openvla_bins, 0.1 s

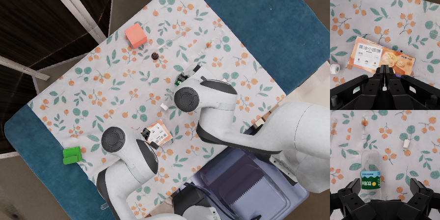R 119 -90 1079, 18 -19 96, 75 66 -2, 85. L -86 129 1062, 15 16 98, -60 80 -4, 1. Camera 1247, 0 -3 -100

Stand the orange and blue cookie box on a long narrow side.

119 128 134 130 129 127 255 127 123 136 126 130 143 0
